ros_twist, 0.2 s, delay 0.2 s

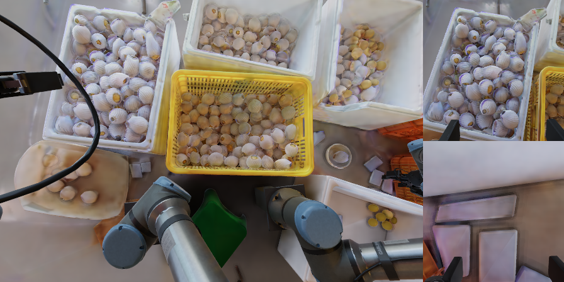R 21 -911 97, -18 11 -98, 50 86 0, 88. L 375 333 721, 47 -1 -88, 1 -100 1, 88. Camera 198 42 1071, 11 -5 -99, -9 -99 4

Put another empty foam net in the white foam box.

right_twist: {linear: {x: -0.004, y: 0.006, z: -0.163}, angular: {x: 0.00, y: 0.00, z: 0.00}}
right_gripper: {position: 0.087}
left_twist: {linear: {x: 0.000, y: 0.000, z: 0.000}, angular: {x: 0.00, y: 0.00, z: 0.00}}
left_gripper: {position: 0.088}
